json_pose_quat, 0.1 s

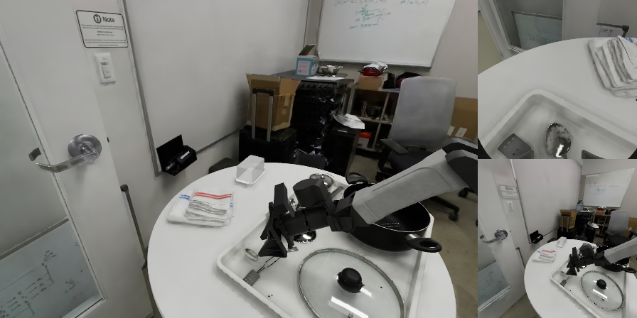R 627 195 61, 71 51 -49, 57 -82 -1, 57. Camera 346 590 579, 62 -64 -46, -71 -70 1
{"arm": {"position": [0.627, 0.195, 0.061], "rotation": [0.157, -0.824, -0.256, -0.480], "gripper": 0.057}}

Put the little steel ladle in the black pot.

{"arm": {"position": [0.639, 0.202, 0.051], "rotation": [0.149, -0.833, -0.261, -0.464], "gripper": 0.058}}
